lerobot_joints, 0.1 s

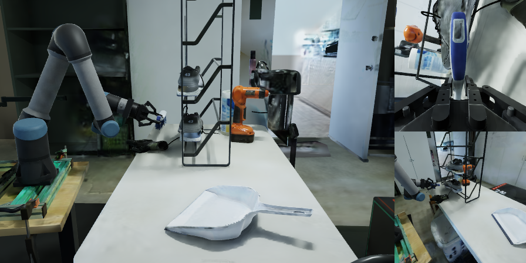R joints -160 -64 137 -231 -116 85, 506 208 91, 93 -14 -34, -36 -21 -91, 19. Camera 462 -1319 447, 14 95 -27, 99 -15 0
{"j1.pos": -160.2, "j2.pos": -63.6, "j3.pos": 136.6, "j4.pos": -230.7, "j5.pos": -116.3, "j6.pos": 85.1, "grip.pos": 23}

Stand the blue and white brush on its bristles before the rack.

{"j1.pos": -158.8, "j2.pos": -58.3, "j3.pos": 135.6, "j4.pos": -240.8, "j5.pos": -118.1, "j6.pos": 82.6, "grip.pos": 0}
